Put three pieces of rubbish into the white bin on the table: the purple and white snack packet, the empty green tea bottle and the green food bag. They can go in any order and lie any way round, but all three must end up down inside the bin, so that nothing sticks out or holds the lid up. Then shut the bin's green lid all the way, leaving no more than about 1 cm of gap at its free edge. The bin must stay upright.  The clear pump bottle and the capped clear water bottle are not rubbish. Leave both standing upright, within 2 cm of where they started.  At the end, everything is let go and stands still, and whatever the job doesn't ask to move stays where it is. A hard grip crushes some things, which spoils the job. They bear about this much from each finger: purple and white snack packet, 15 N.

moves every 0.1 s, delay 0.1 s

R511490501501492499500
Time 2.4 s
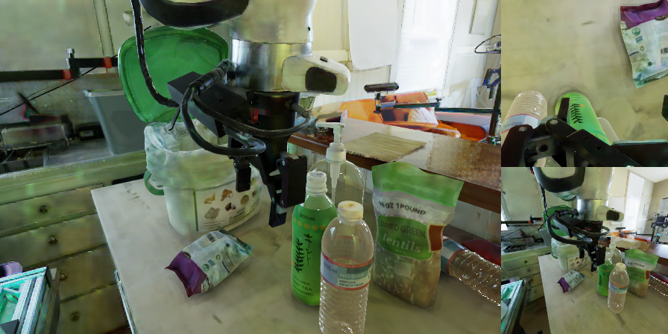C520 R499555348491599513452484586088e392450333

R522481503501483498500
R532472504502476498500
R537469505502473498500
R538470504502472498500
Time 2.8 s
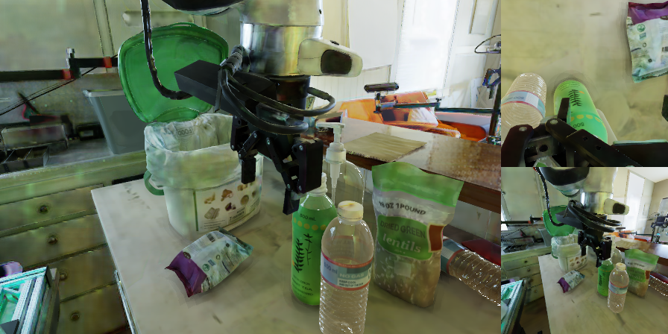C520 R504550348492599513439485578088e394450334

R538473504502472499500
R535477504502471499500
R533479504503471499500
R529483504503471499500
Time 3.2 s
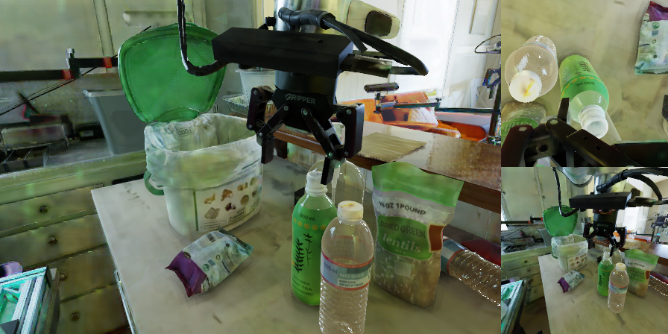C520 R513543349492599511419487557088e401451337

R525485503503471499500
R521488502503471499500
R519490501503471499500
R520490501503471499494
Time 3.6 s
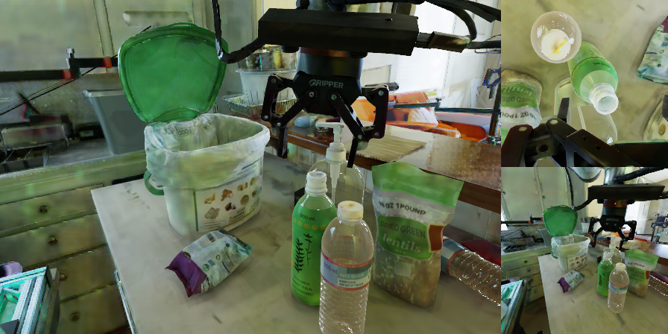C520 R519539349491599510406488531088e407453339

R523489500504471499494
R525488500504471498493
R527488499504472498500
R528488499504472499500
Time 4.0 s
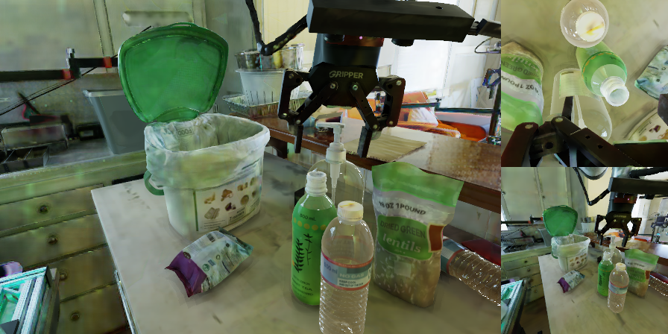C520 R524537349490599509401490502081e412455341

R528488500504471499500
R527489501504471499500
R526490502504471499500
R525491502504471499494
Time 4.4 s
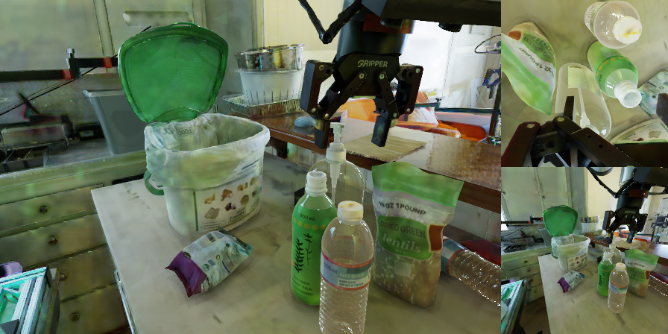C520 R531534348490599508404492474080e418457343

R525491501504471499494
R527491501504471499495
R529491500504471499500
R531491500504472499500
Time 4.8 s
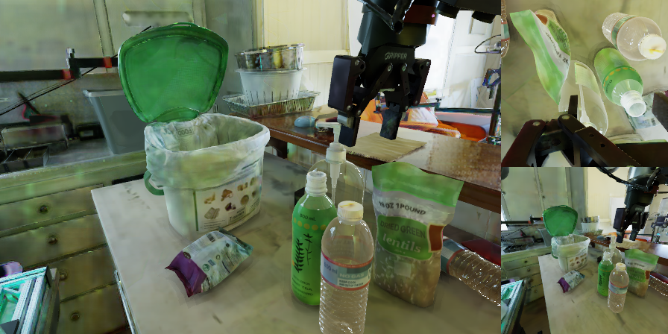C520 R537532348489599507415495447074e425461344

R530492500504475500500
R527493500504479500500
R524495501504482500500
R521495501504486500500
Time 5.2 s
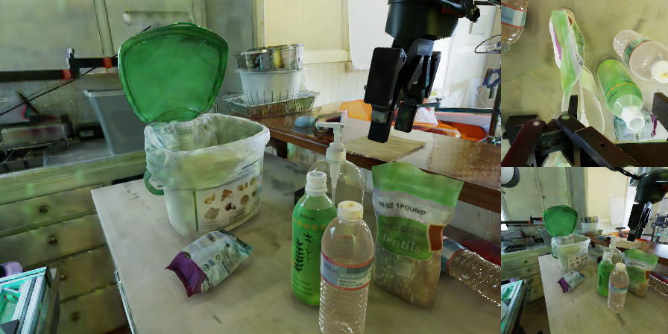C520 R544531347489599506430496429074e432466344

R518495502504488500500
R516495502504489500500
R515495502503490500500
R515495502503490500500
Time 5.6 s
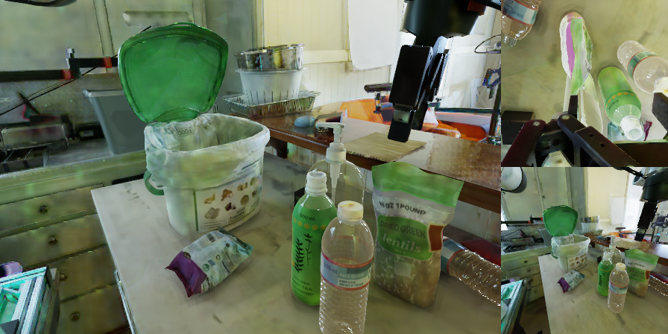C520 R548530346488599505439497421074e437470344

R512495502503492500500
R509496502503494500500
R506497502503497500500
R504497502503498500500
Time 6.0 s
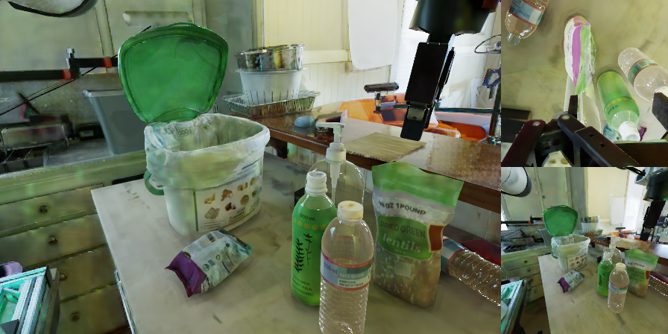C520 R551530346488599505444497417074e440473344

R503497503503498500500
R502496503503498500500
R502497502
R501498501
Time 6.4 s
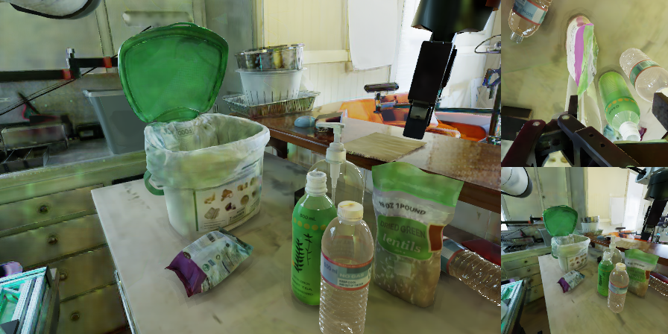C520 R551529346488599506445499416074e441474343

hold
hold
hold
hold
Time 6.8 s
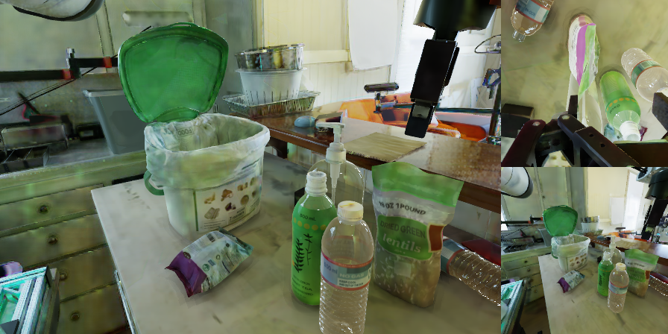C520 R551529347488599507446500416074e441474343

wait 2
R502514503500504501500
R505528506500507501500
R508541508500510501500
R509549509500512500500
R507547508499510499500
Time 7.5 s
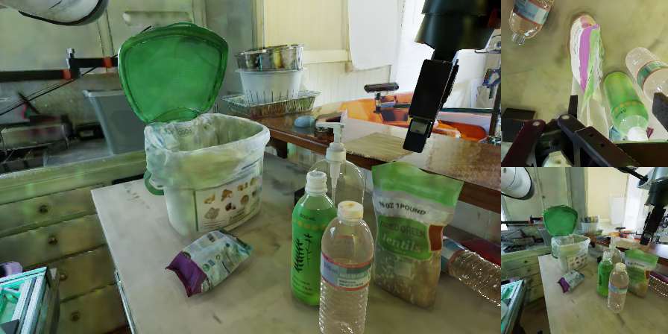C520 R553536348487599508442499418074e443476343

R504541507499507499500
R500533505499505499500
R499527504500504498500
R498522503500503498500
